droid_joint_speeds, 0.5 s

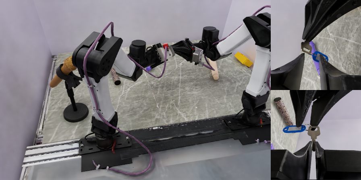R joints 17 99 43 49 -76 -94, 339 -44 195, -3 100 -3, 5 3 100, 6. L joints -39 87 33 50 21 47, 321 2 184, 50 -86 -5, -62 -32 -72, 30. Camera -489 273 687, 75 -13 -65, -18 -98 -1

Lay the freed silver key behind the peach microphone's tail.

[0.00, 0.00, 0.00, 0.00, 0.00, 0.00, 1.00, 0.26, 0.15, 0.15, 0.00, 0.77, -0.02, 0.65]
